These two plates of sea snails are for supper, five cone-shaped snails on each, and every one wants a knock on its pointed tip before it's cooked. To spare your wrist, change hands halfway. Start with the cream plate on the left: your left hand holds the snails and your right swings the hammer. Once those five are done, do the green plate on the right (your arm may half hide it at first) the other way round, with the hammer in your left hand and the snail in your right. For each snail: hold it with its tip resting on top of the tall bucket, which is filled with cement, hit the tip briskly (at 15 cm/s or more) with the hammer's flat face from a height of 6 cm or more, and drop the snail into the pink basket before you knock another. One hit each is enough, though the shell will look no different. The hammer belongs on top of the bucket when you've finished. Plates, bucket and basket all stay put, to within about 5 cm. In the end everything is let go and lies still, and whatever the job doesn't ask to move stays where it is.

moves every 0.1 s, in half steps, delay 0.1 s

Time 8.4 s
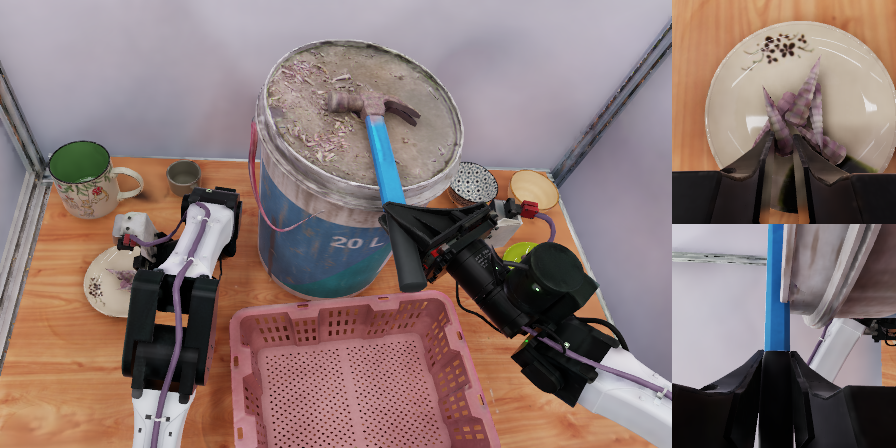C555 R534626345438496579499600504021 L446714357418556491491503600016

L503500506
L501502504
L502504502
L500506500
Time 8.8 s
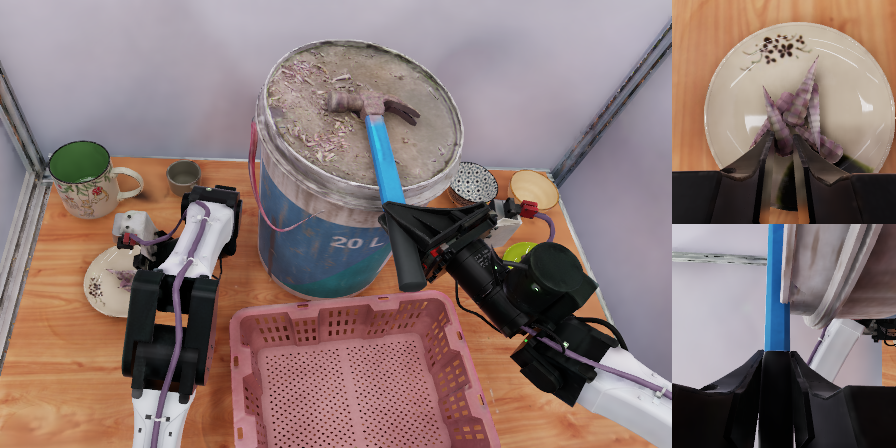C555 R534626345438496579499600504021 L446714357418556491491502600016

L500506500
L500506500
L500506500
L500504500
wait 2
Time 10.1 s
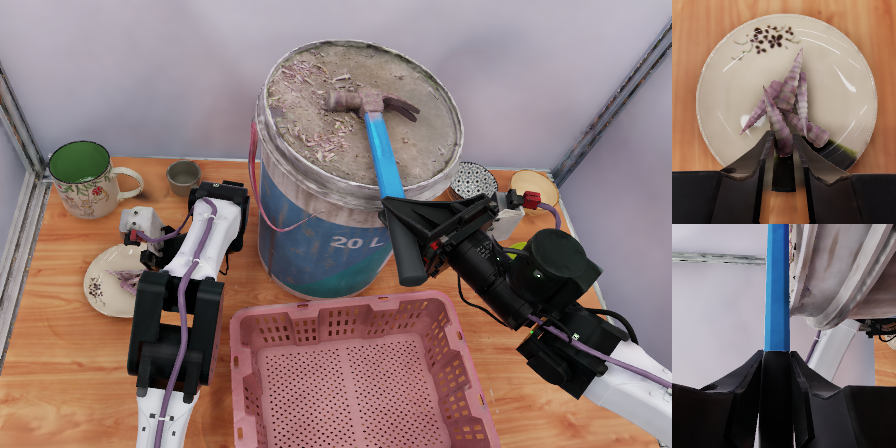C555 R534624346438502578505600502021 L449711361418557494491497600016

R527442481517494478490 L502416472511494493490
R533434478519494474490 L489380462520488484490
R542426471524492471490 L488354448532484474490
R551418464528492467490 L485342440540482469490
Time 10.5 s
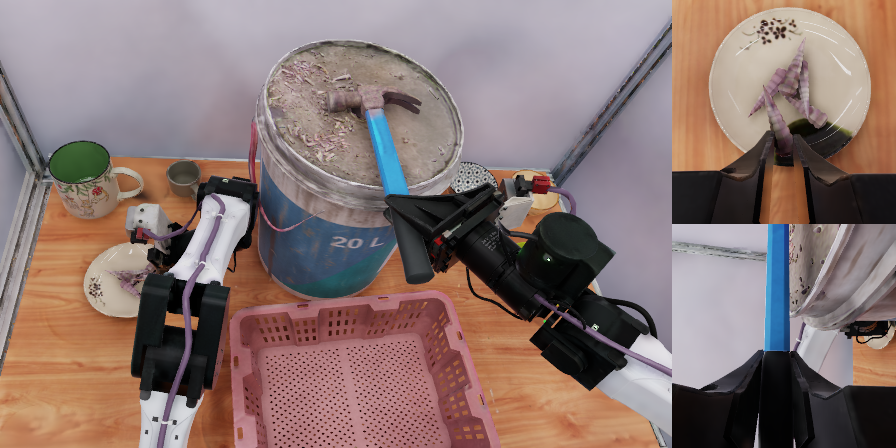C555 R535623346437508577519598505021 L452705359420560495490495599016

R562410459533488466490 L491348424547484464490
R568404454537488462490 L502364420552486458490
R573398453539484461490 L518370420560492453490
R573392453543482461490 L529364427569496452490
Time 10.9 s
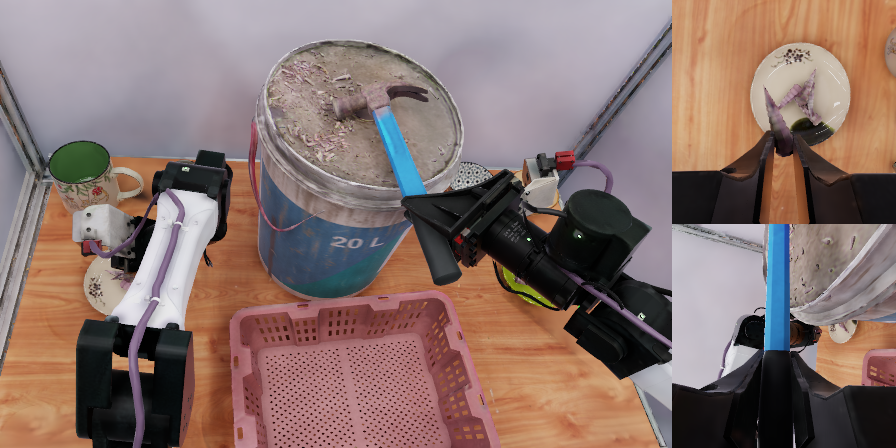C555 R540620344435518574539591512021 L451682347431573503479477595016

R574390455547480460490 L542364437574504455490
R574388455551478460490 L551366448576510457490
R572388457553474460490 L565376464575520461490
R569388462557472463490 L574382475573526463490
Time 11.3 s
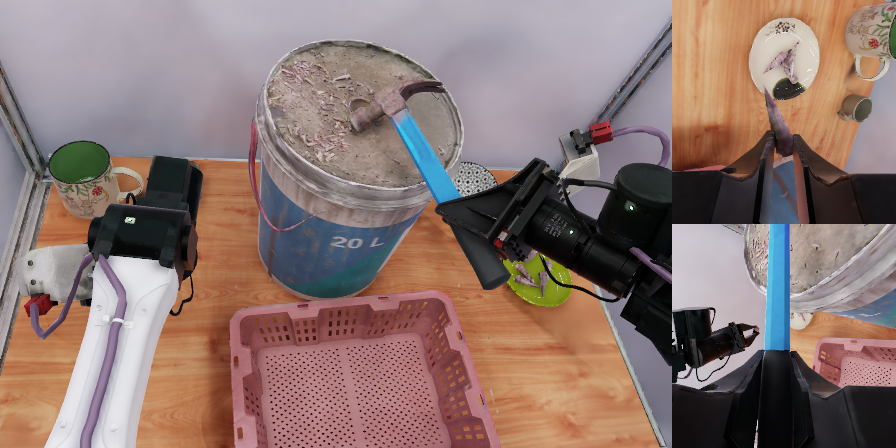C555 R550616340435530570560576524021 L456661334448580530472451582016

R567390468559468463490 L582384486573534467490
R564396472559466463490 L590380493572538469490
R562404472561464461490 L603376501572546473490
R560410471561462461490 L608372504572550475490
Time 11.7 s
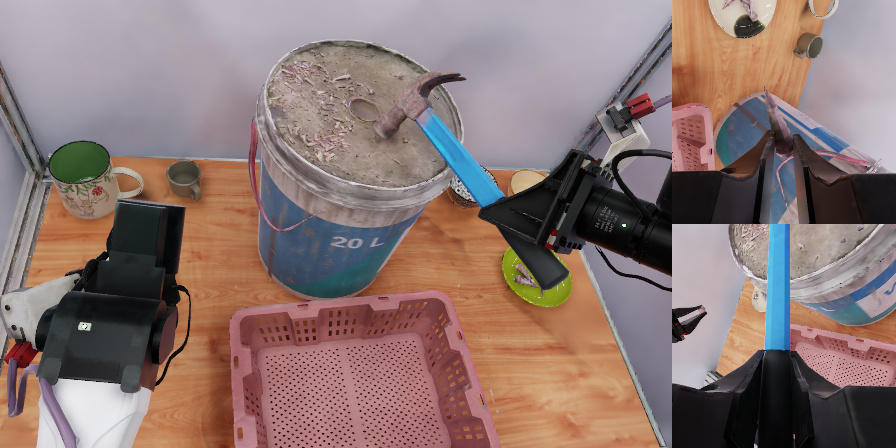C555 R561611338434538565573555541021 L466644328466571561470430565016

R560420469563460462490 L618370511571556477490
R560424471563456462490 L623368516571558479490
R563426482565462468490 L634366523571562481490
R562426490566466472490 L644362528571564483490
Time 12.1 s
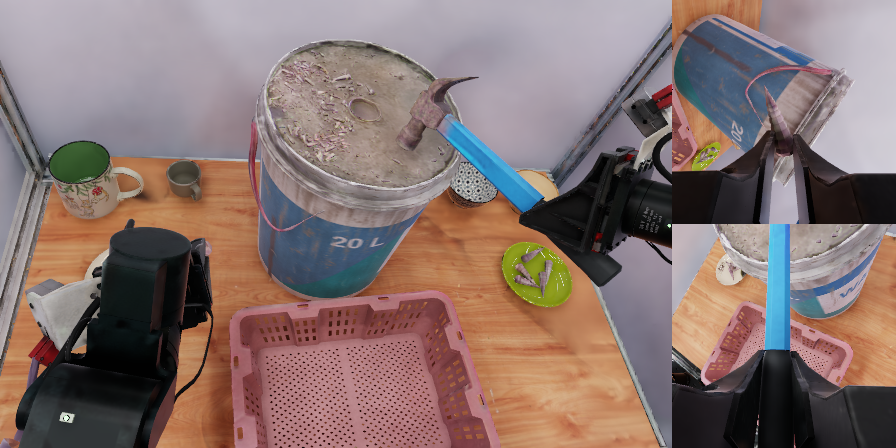C555 R572609337434544561575530559021 L482629328491552585474417549016

R538428489556472485490 L652370537567564484490
R514426486549478496490 L656378542565564484490
R492418481541480507490 L654404554554558487490
R484416484537482513490 L650424557546554488490
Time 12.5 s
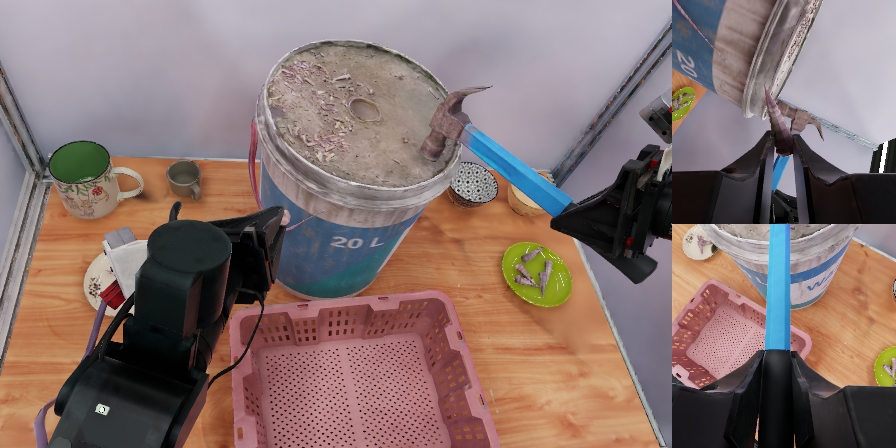C555 R580610337436548560573513567021 L503616333520531593479409535016

R486416484534486514490 L629440551537544491490
R486416486534488516490 L608440542535536490490
R487422488532490516490 L585428529537530491490
R491434495529492514490 L576414524540526489490
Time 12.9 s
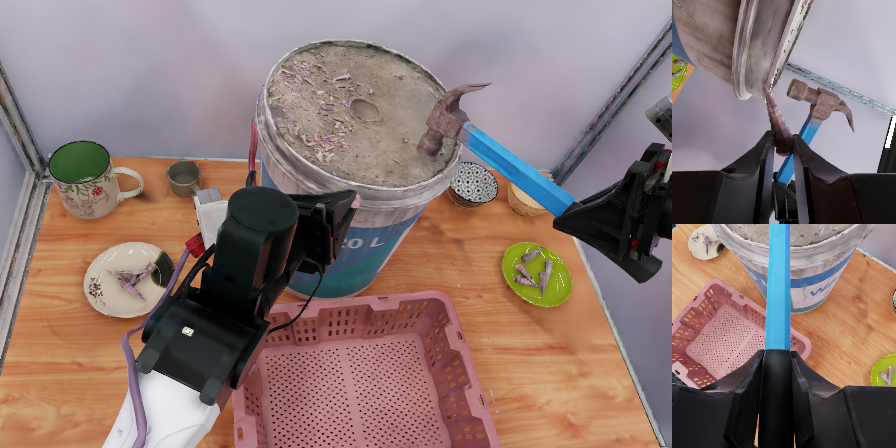C555 R579608336433545559569511571021 L522619344539527588483408535016

R494442499525496511490 L574416523540526487490
R497454508521500509490 L577426526540526487490
R498468514515502506490 L570442523538524489490
R500484516510504503490 L560452518536522488490
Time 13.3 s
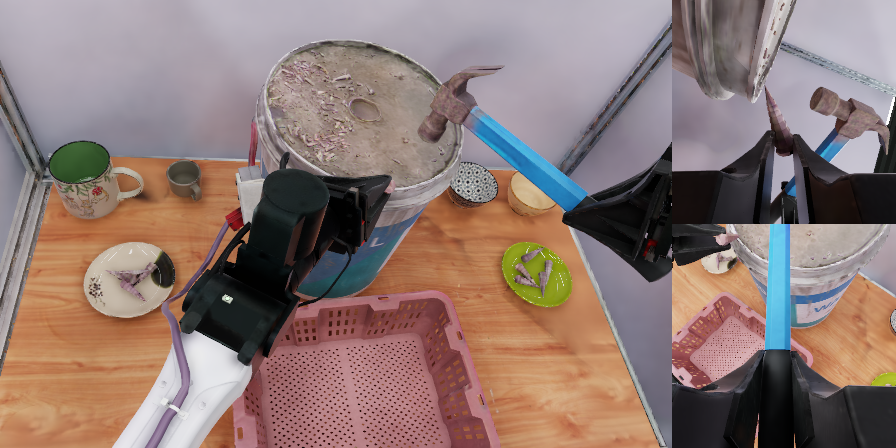C555 R578601334428536560566508575021 L533619350547520586483407531016

R500496514 L540462505534516490490
R501504510 L525474495531512492490
R501510508 L513492490525510493490
R503512506494504497490 L510506487519508496490
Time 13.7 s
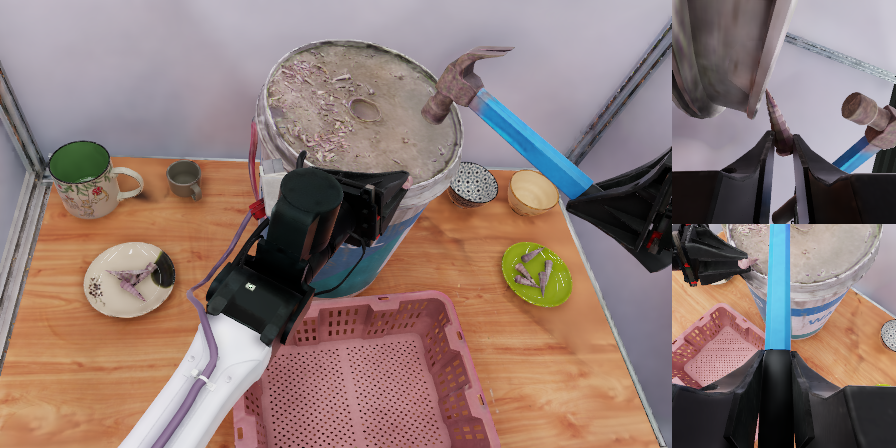C555 R578598335428532561566505575021 L538621353552514584482406527016

R503514506494504497490 L508500485516508498490
R501512504494502497490 L506504487512506500490
R501512504 L504500486510506501490
R500512502 L502498486508504501490
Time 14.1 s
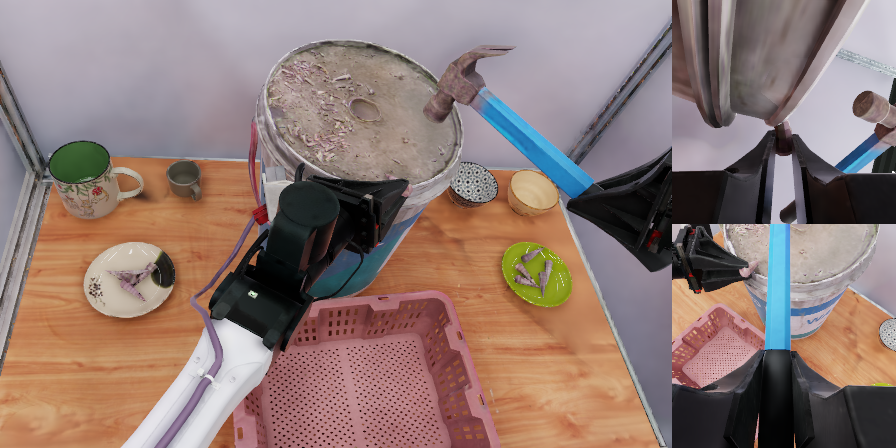C555 R578598335429532562567504574021 L539623353553511584480405524014

R500512502 L502496486508504503490
R500512502 L502496486508504503490
R500510500 L502496486508504503490
R500506498 L502496486508504503490
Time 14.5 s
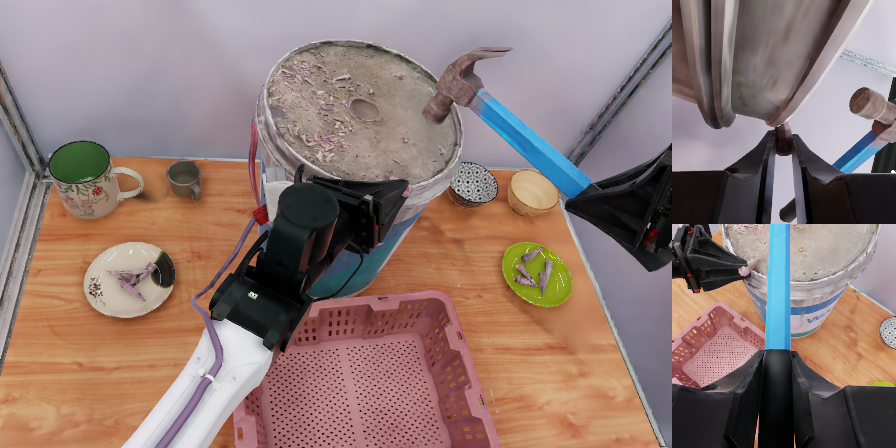C555 R578599336429533562567505574021 L539624353553510584480405524014

L502496486506504503490
R501496496 L503496488
R500494498 L503496490
R500494498 L505496493
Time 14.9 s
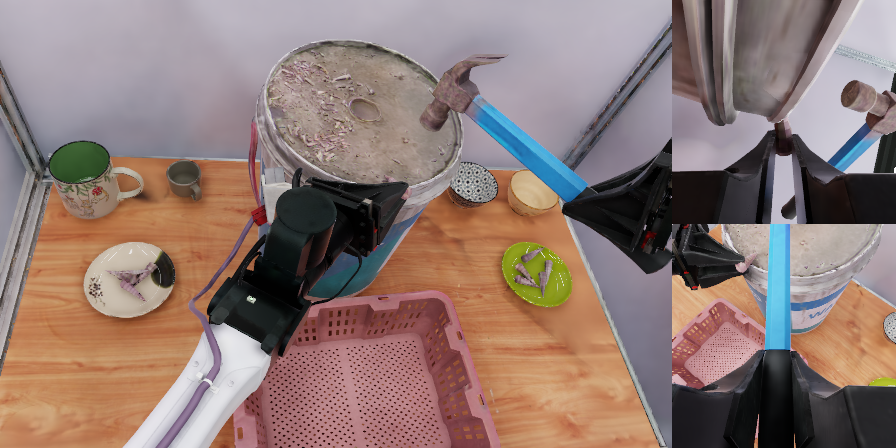C555 R578601336429535561567506574021 L538624353554509584482404522014

R500494498 L505496495
R500494500 L503494494
R500494500 L502494496
R500494500 L502496498
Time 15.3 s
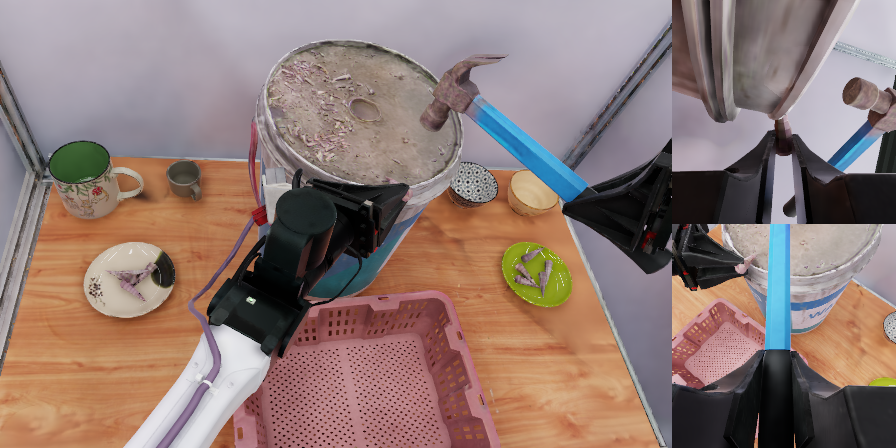C555 R578601336429535561567506574021 L539624352554509583482404522014

R500496500 L500496498
L500496500
L500494500
L500494500
L498494500
L498496500
L498496502
L498496502
L498506502490498499490
L498516500480498499490
L500508502478498497490
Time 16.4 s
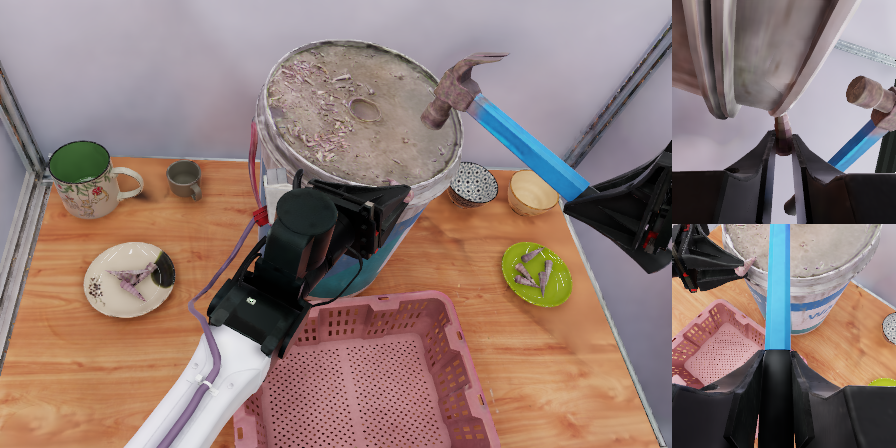C555 R578600336429534561567506574021 L539624351555509583482404523014

L501500504478498497490
L501500504482498498490
L501502506488498498490
L501502508492498499490
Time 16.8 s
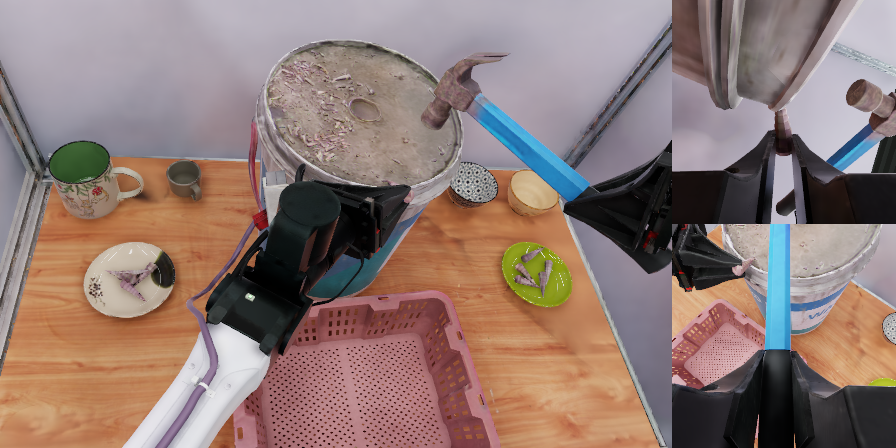C555 R578600336429534561567506574021 L539623351555515582481406530014

L503504508
L503504508
L503504508
L503504508
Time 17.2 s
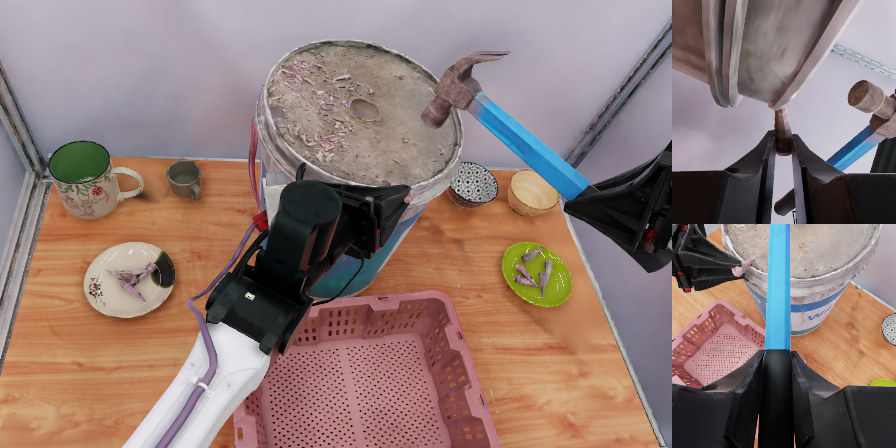C555 R578600336429534562567506574021 L539623351555516582480407531014

L503504510
L501504510
L499504508
L497504506
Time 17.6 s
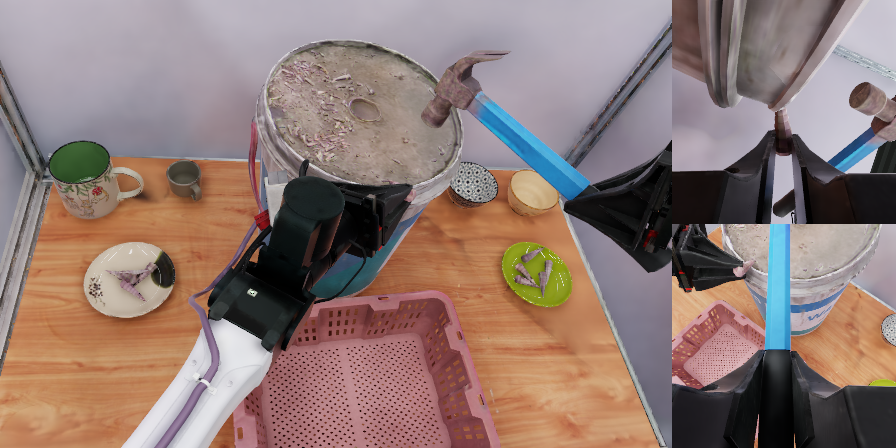C555 R578600336429534562567506574021 L540623351555517582480407532014

L498504504
L499504504
L499504504
L499504504
L498504502
hold
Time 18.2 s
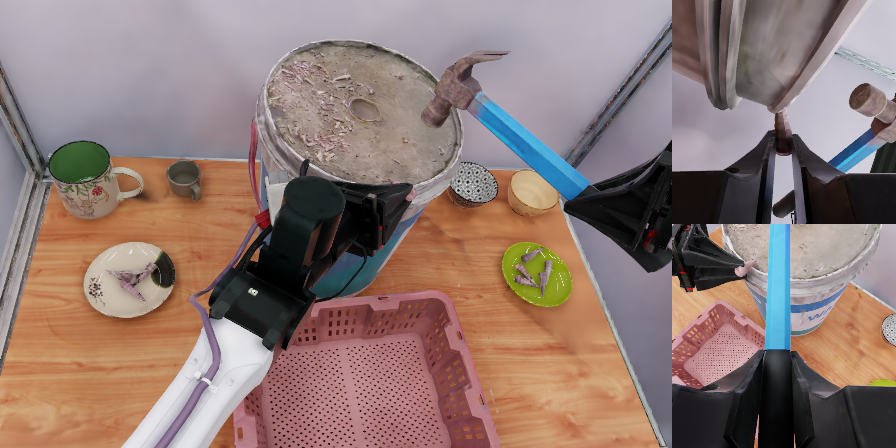C555 R578600336429534562567506574021 L540623351555517582480407532014

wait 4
R484498482500494500490 L500508500
R468498466502486500490 L500514500502500500490
R463498459502484500490 L500516500
R463498459502484500490 L500518500
R475496475502490500490 L498518500
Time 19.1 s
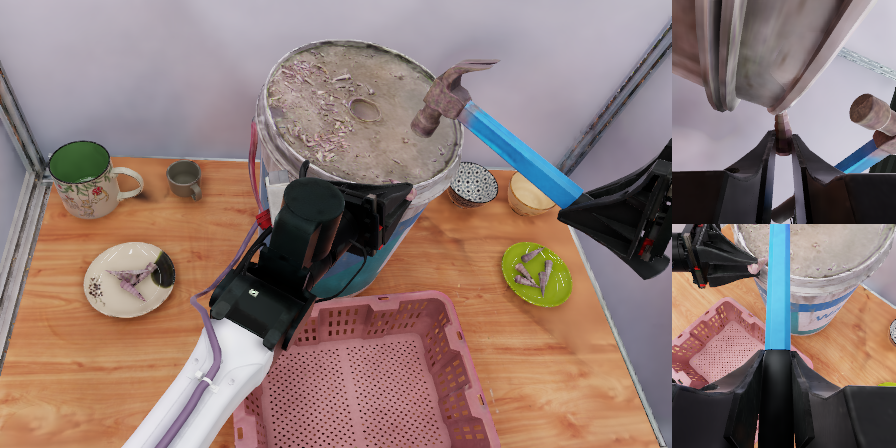C555 R575600332426534558563506577021 L540623352555515582480407531014

R487498490 L498518498
R489540509486498496490 L498518498
R485580520473498491490 L500520498
R485616522462498485490 L498520498496500503490
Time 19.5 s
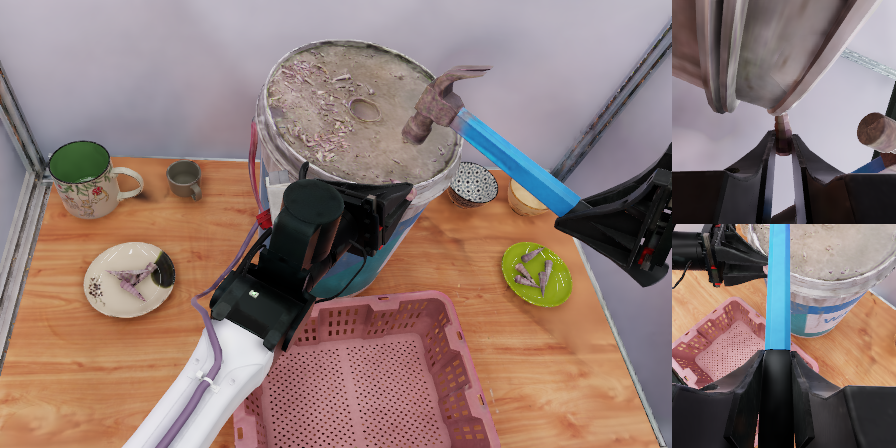C555 R574601330424534556561506579021 L540623352555514582479407530014

R485634520456500482490 L498520498496500503490
R491558509479500491490 L498520498496500503490
R496480498504500501490 L499520496494500503490
R503434480515500506490 L499504490489500509490
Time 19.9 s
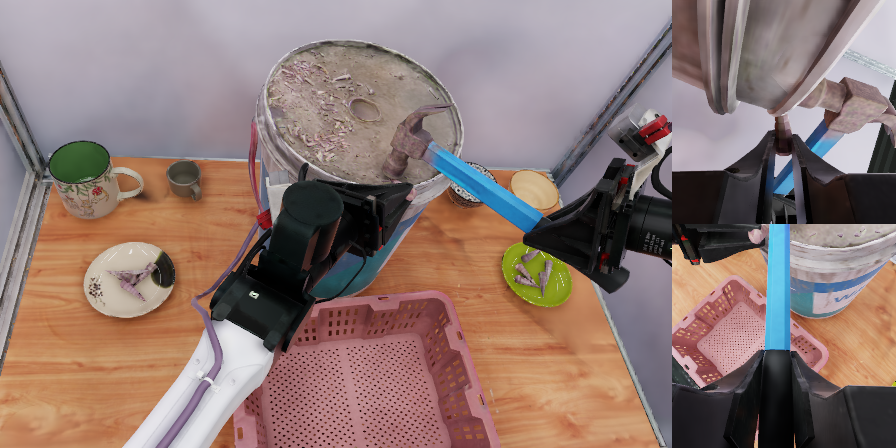C555 R572613334426544551561513578021 L540623352555513582479407529014

R506406472525500509490 L498488482486500512490
R503424478521500507490 L498476469490502517490
R500460486510500503490 L497468457497504520490
R497492494 L495464441505508521490
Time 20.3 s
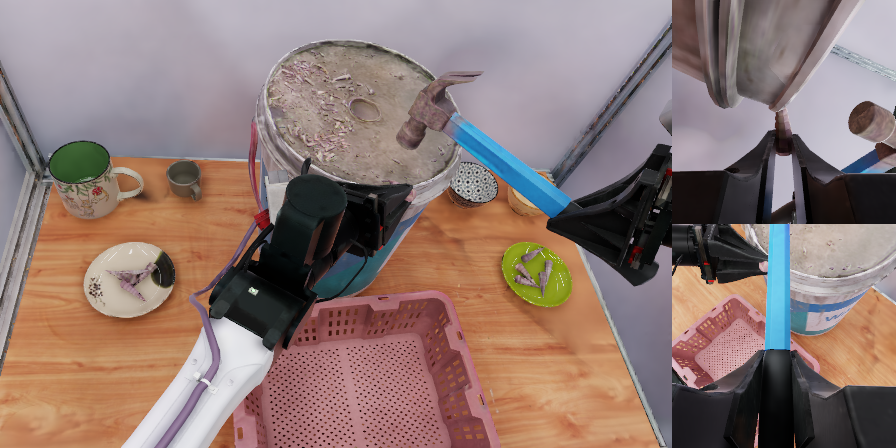C555 R573602331424534556561506579021 L540623351554519582483407533014

R496504498 L493460429511510524490
R496504498 L490466420515512526490
R496504498 L488470416517512528490
R496504498 L478486400522516537490
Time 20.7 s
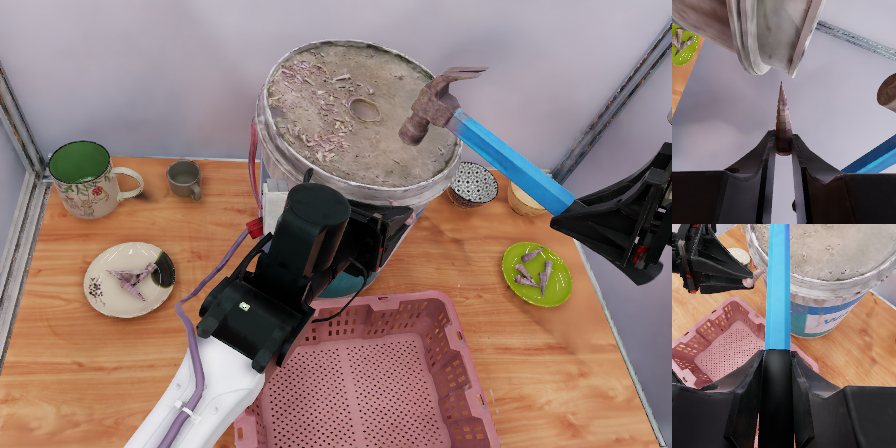C555 R573601331424533556561506579021 L539624342555528579497406535014

R496504498 L472508388524520545490
R498506500 L462542374527526560490
R500506502 L454566371527530570490
R501504504 L452586385526534578490
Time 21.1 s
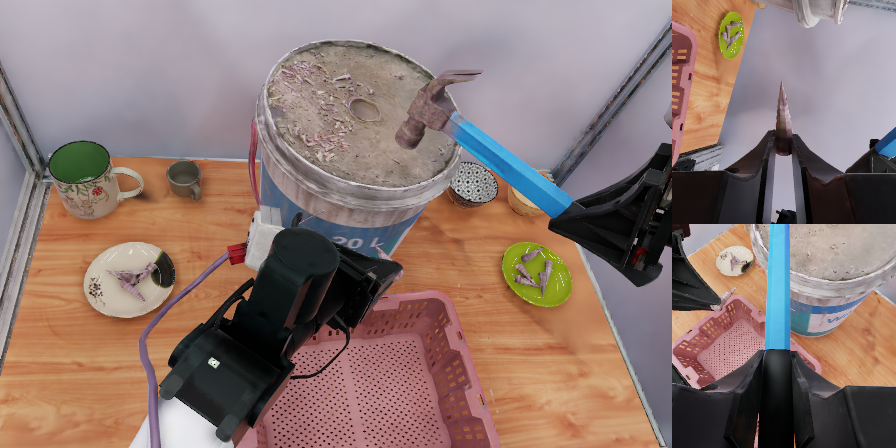C555 R573601330424534555560506580021 L535631324556537574523407529014

L450600401526538584490
L454606430524540584490
L458608448522544583490
R500496498 L465606473522546581490
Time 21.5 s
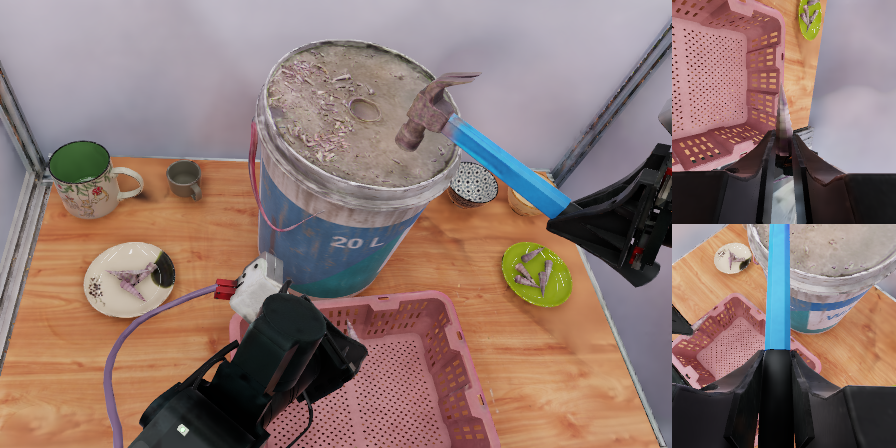C555 R573602330425536555561507579021 L527650308551555566562423516014

R500496498 L471600490522550577490
L484604518523552575490
L493612537523554573490
L499624558517554569490
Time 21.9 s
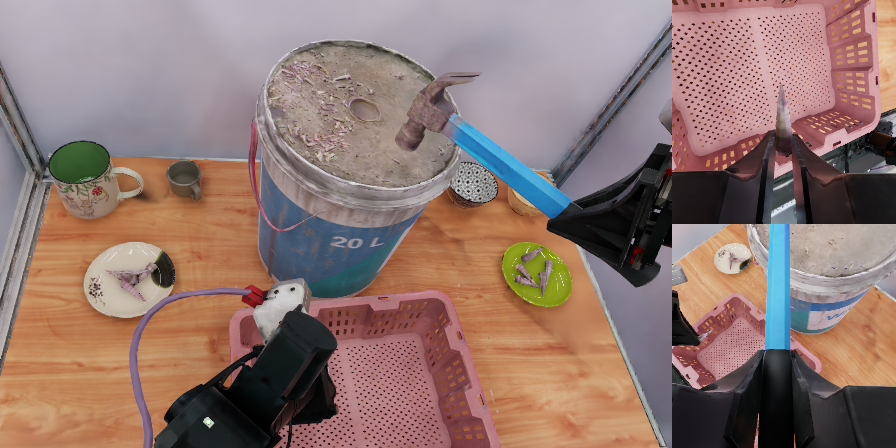C555 R573602330425536555561507579021 L522671304540573556589454495014

L505626575515554560490
L510602582514546546490
L514580582516538532490
L514530568520524515521
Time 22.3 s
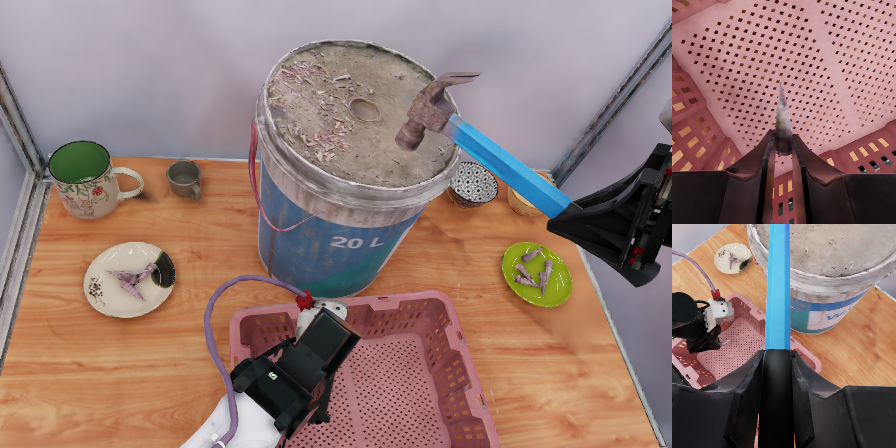C555 R573602330425536555561507579021 L520696308526587542595486472014

L515494558522514501521
L516472546521506495519
L517468542519502492500
L516470536515500492500
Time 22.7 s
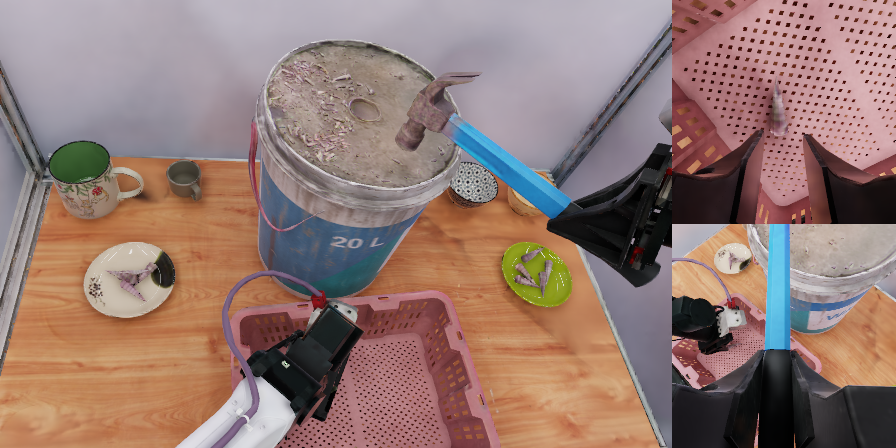C555 R573602330425536555561507579021 L520701312523588541593493463033

L516470536515498492500
L514472532513498492500
L490448519508504499500
L467424506503512506500
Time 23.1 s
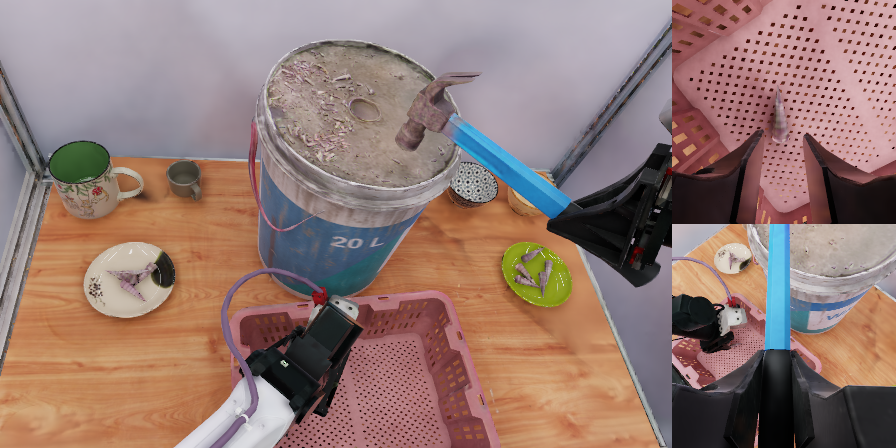C555 R573602330425536555561507579021 L520700314525586544592493463033

L446406497500518512500
L434402484498522516500
L420414480496526518500
L410428480494530519500
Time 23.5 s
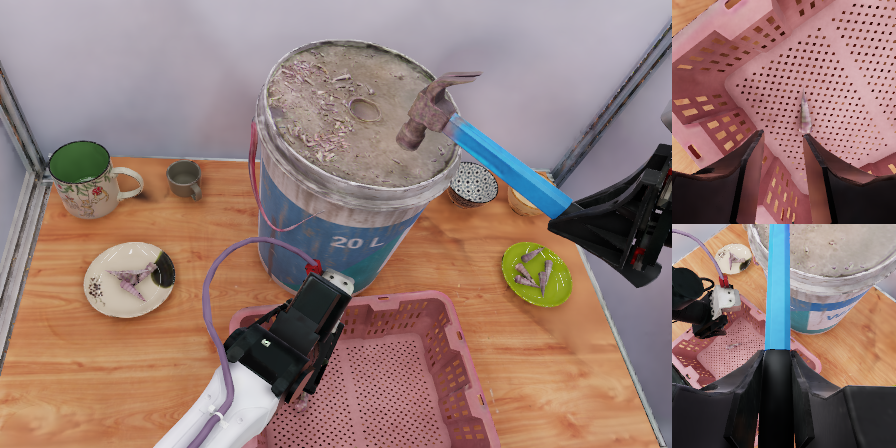C555 R573601330425535555561507579021 L513687319523584549591499459033

L390450496494526519467
L376464510496522520467
L370486526498518518479
L372502536498518516500
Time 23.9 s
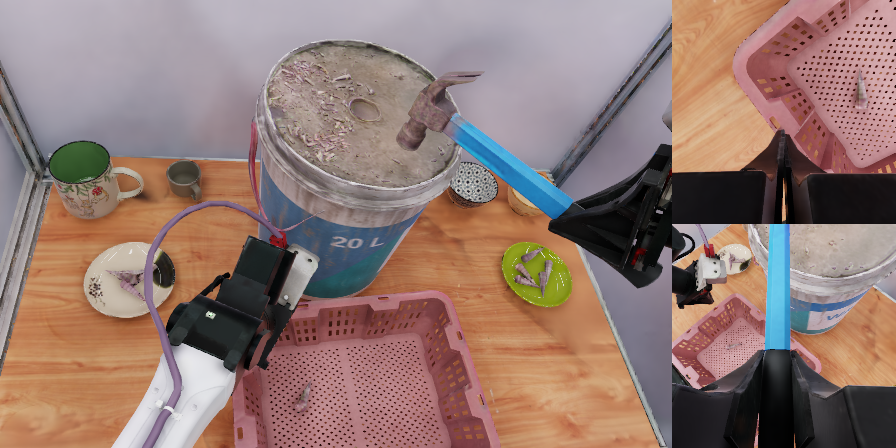C555 R573601330425535555561507579021 L494678323516586549589509455000

L383522550496520516500
L391538563494524513500
L405550579492530513500
L414552592497536510500
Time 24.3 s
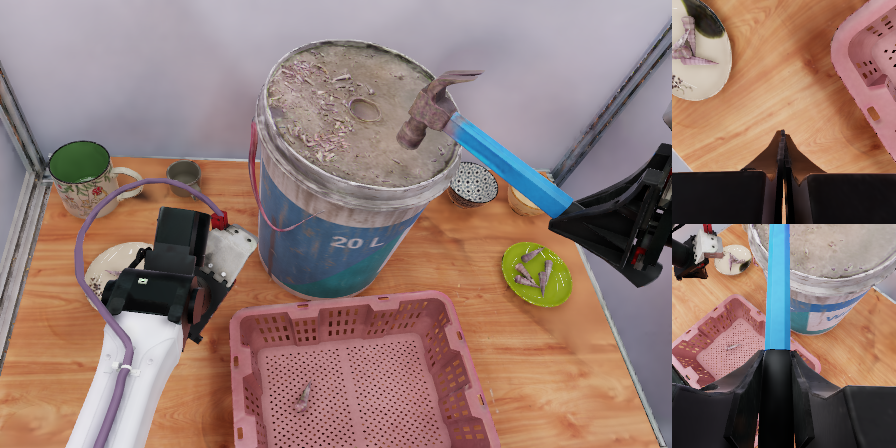C555 R573601330425535556561507579021 L471682331508589546587517453000

L428552606499542510500
L438554611499548508500
L453558613499552508500
L464562610499554506500
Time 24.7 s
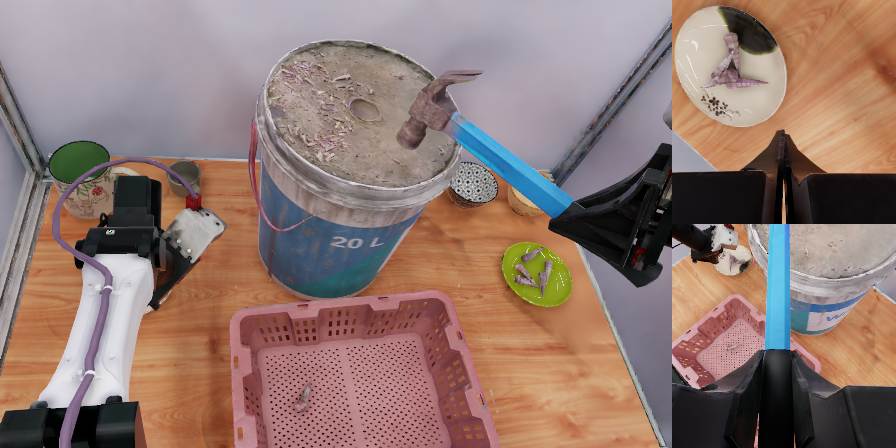C555 R573601330425535556561507579021 L456693347507591541577521440000

L481560584499550504500
L495556558498546502500
L509544527498534498500
L516532514501522494500
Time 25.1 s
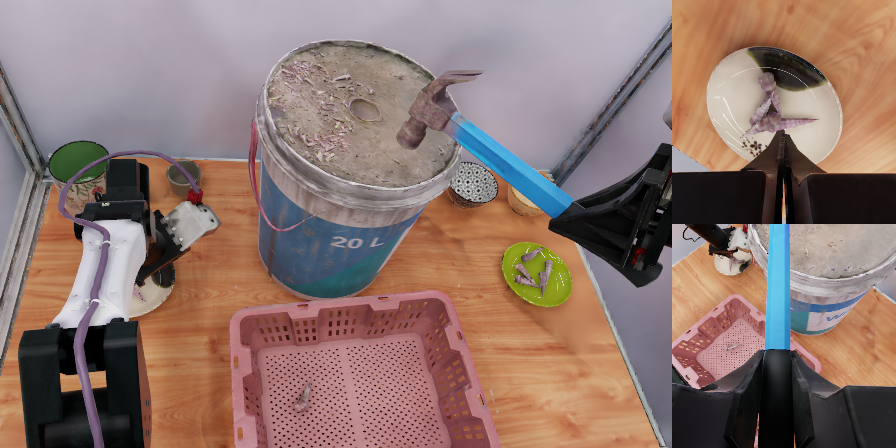C555 R573601330425535556561506579021 L450703360510592537562524425000

L519518506501512492500
L520512501501508490500
L521514495497506490500
L522516489495504489500
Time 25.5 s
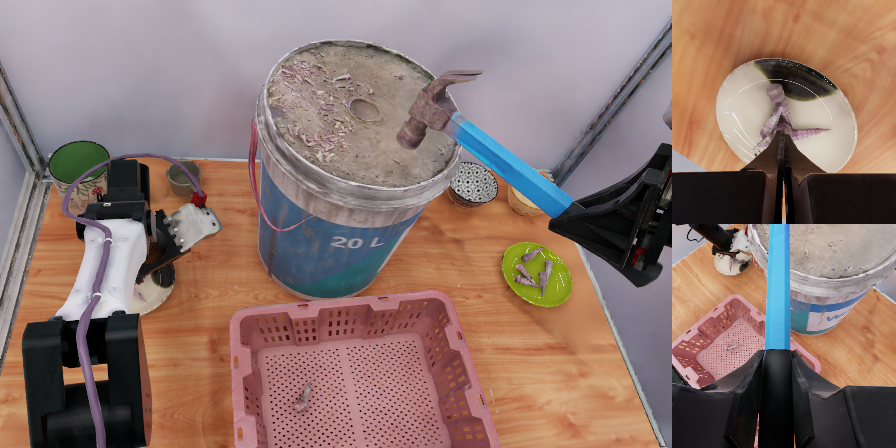C555 R573601330425535556561507579021 L449704362510591539557527422000

L522516487493504489500
L522516485494504487500
L520516484493504489500
L514516484493502491500
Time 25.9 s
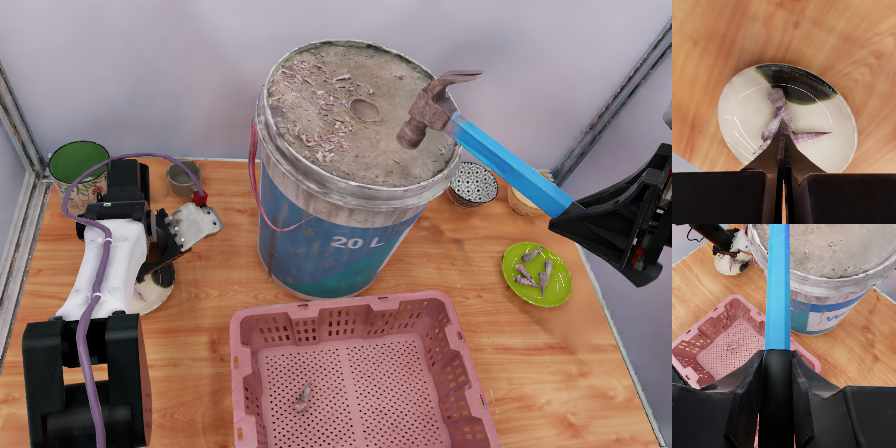C555 R573601330425535556561507579021 L450704363513591540557526422000

L508514487493500495500
L505510491494500497500
L501506492
L501502496
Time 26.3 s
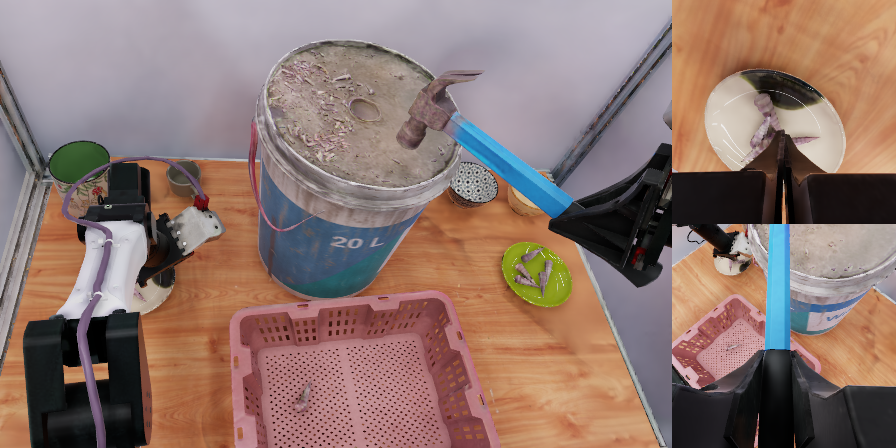C555 R573601330424535556561507579021 L452706361516591537557523421000

hold
hold
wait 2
L500504502491504495500
L502510502481508490500
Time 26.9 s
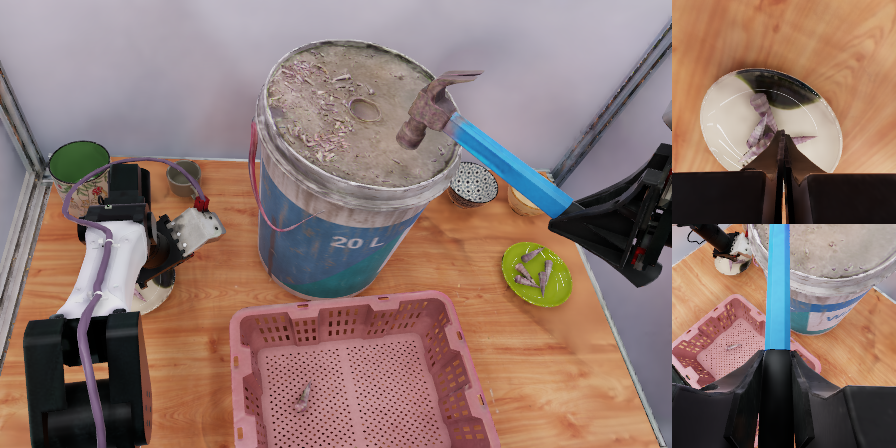C555 R573601330424535555561507579021 L452707361516592536557521420000

L501510504479508487500
L501506504483508488500
L504494497489506493500
L504488501497506496500
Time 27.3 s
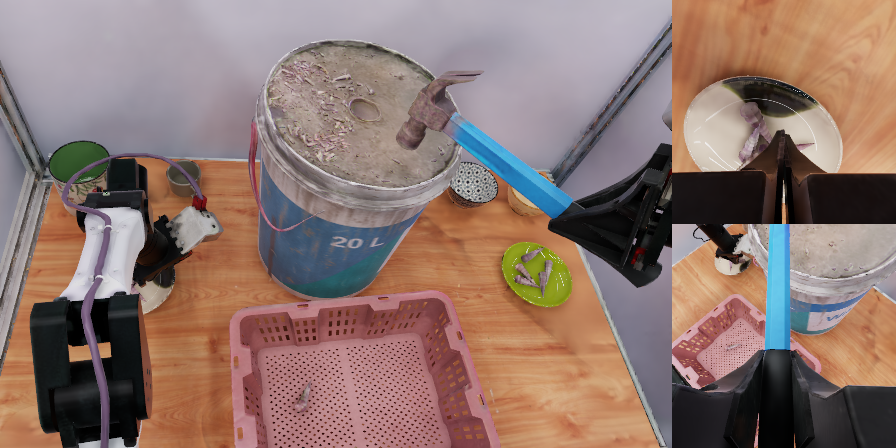C555 R573601330424535555561507579021 L452711361522594526556510418000

L503496504
L501508508
L501516510
L501524508
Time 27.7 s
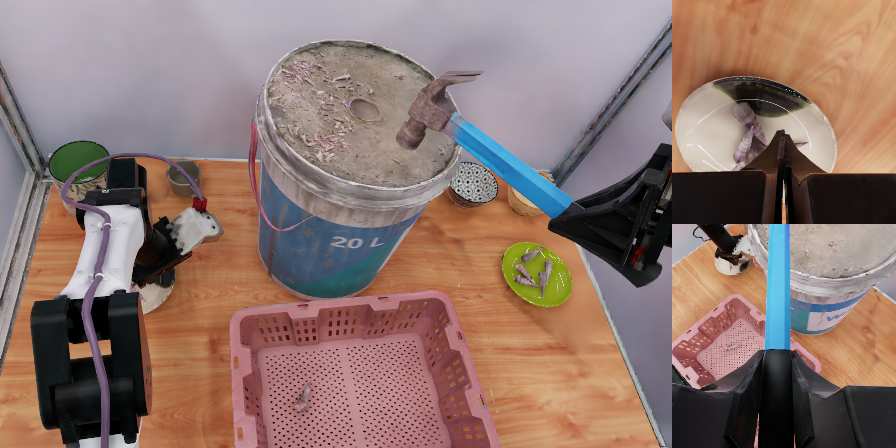C555 R573601330424535555561507579021 L453711360523594524555508417000

L501526508
L499522508
L499512510
L499506510
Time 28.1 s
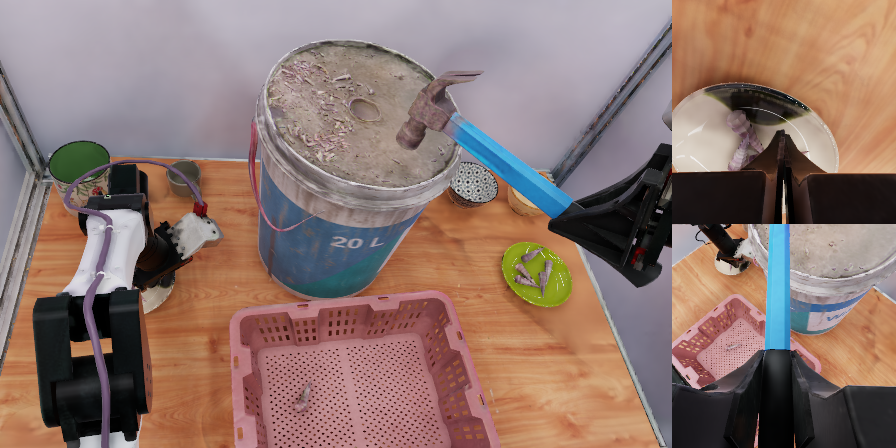C555 R573601330424535555561507579021 L453714360523594523555507417000

L492502513
L486502518
L477502521
L472496527
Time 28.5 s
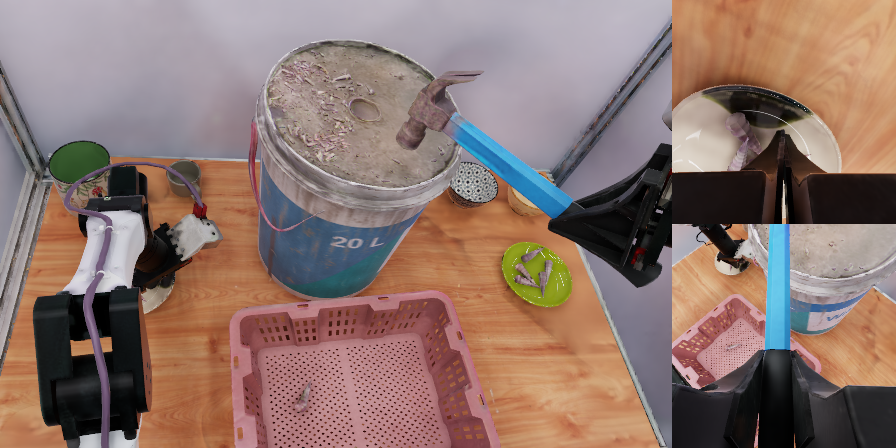C555 R573601330424535555561507579021 L452716360523594523555507416000

L468490526
L469490520
L468490514
L468490510
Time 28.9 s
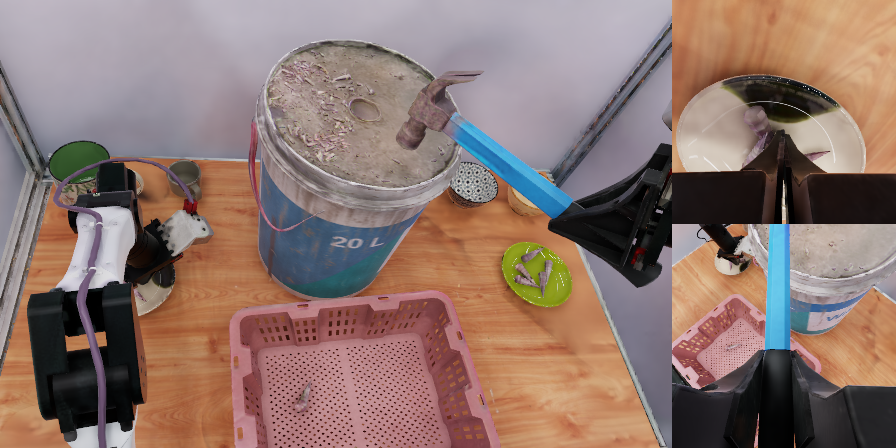C555 R573601330424535555561507579021 L448716362523594524555507417000

L469490506
L469490504
L467490502
L466490500
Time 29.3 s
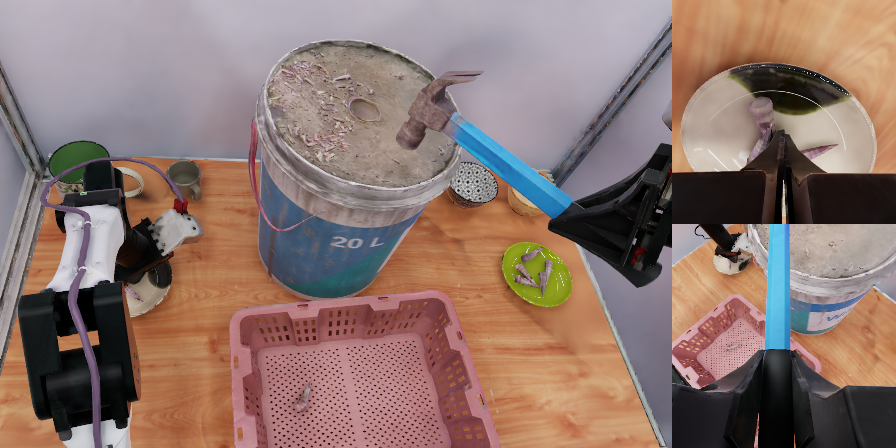C555 R573601330424535555561507579021 L444716362524594524555507417000

L472490500
L479490503
L489490507
L493490507
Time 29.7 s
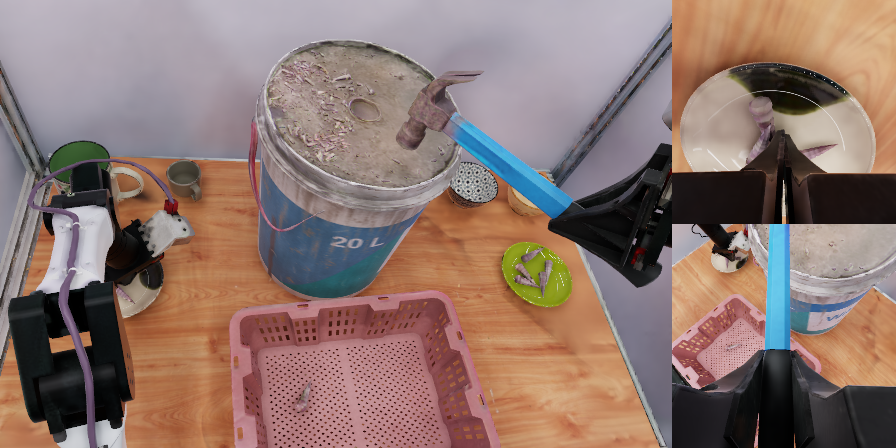C555 R573601330424535555561507579021 L441716361524594524555507417000

L493490507502502500535
L493490507502502500535
L493490509502500500529
L493496505
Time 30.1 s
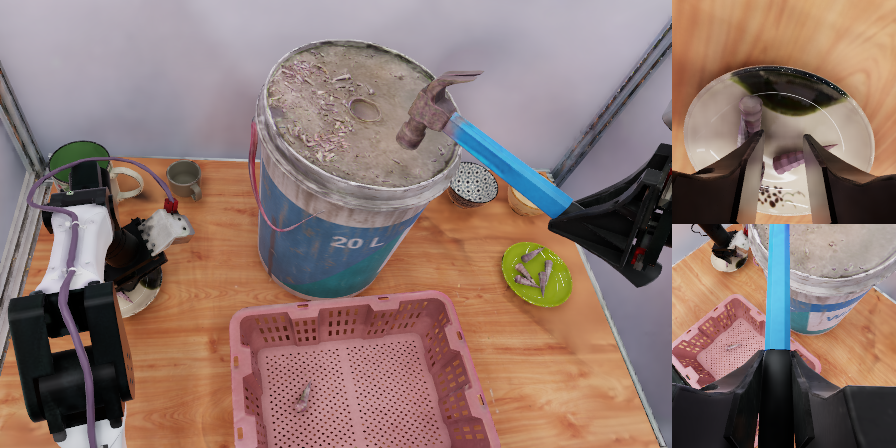C555 R573601330424535555561507579021 L441715361525594524554507416034

L498498502
hold
hold
L506484503
L512470503500502502500
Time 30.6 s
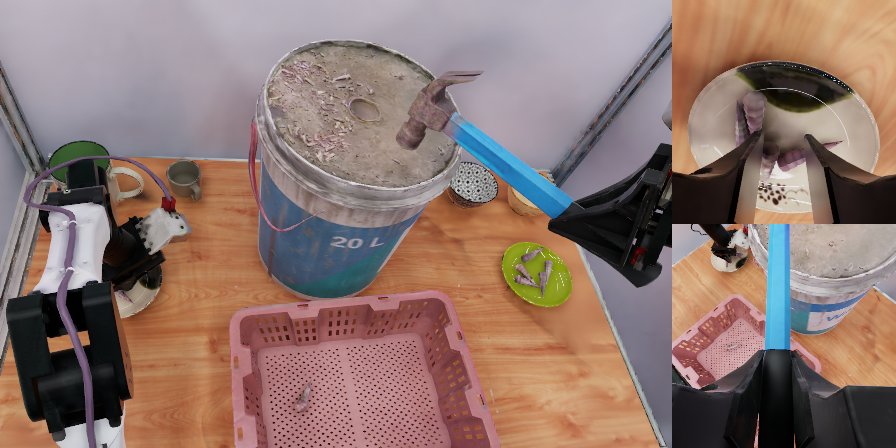C555 R573601330424535555561507579021 L440715362525594524554507416035

L512460503
L510454501
L506462481501488490500
L505468460505476478500
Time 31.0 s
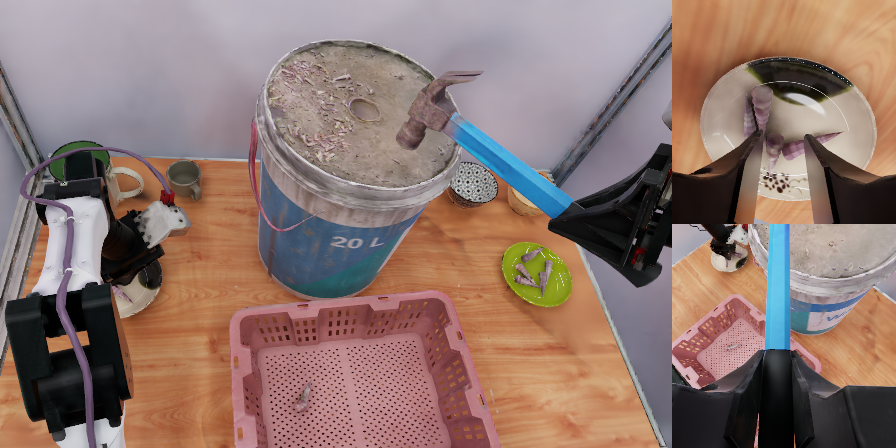C555 R573601330424535555561507579021 L440711362524594524554508416035

L510474453508470471500
L508468453510466469500
L507462477515470474495
L511466489517476478495
